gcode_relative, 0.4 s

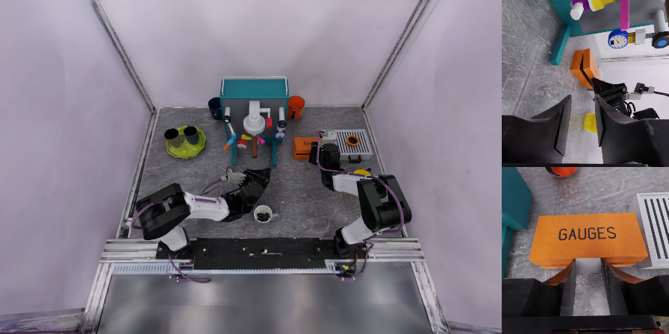R 405 -250 79, 92 0 -40, 0 -100 0, 36. L 271 -19 131, 94 -24 -26, 17 -33 93, 32. Camera -171 29 951, 50 1 -87, 0 -100 -1

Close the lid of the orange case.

T1 G91 G1 X-3.9 Y-0.2 Z-11.8 A0.0 B-1.8 C0.3 S30.9
T2 G91 G1 X0.0 Y0.0 Z0.0 A0.0 B0.0 C0.0 S32.3
